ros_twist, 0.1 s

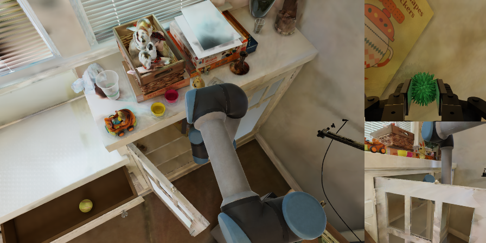R 591 -208 51, 49 -52 -70, 48 -51 71, 26. Camera 158 291 1256, 35 -31 -89, -65 -76 1

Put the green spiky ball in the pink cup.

twist: {linear: {x: -0.077, y: 0.078, z: 0.102}, angular: {x: 0.00, y: -0.12, z: -0.01}}
gripper: {position: 0.025}
